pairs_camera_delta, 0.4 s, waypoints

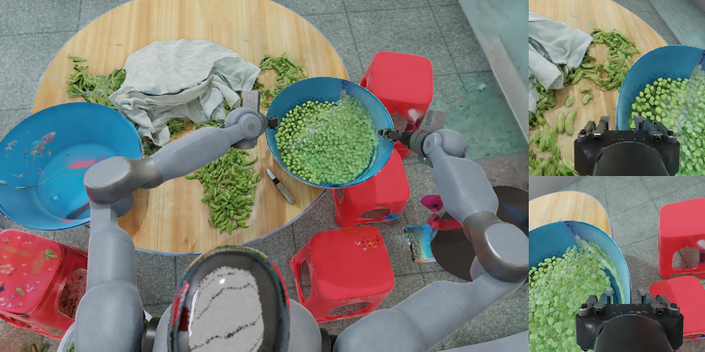R 397 -141 1322, -25 -22 94, 95 15 29, 41. L 20 -178 1314, 25 -16 95, 97 6 -24, 41. Camera 1206, 2 -44 -90

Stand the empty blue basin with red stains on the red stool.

R: position x=+16 y=+16 z=-55 rotation rx=+0.0 ry=+0.1 rz=+0.0 grip=+5 | L: position x=-18 y=+11 z=-57 rotation rx=-0.1 ry=-0.1 rz=-0.2 grip=+7
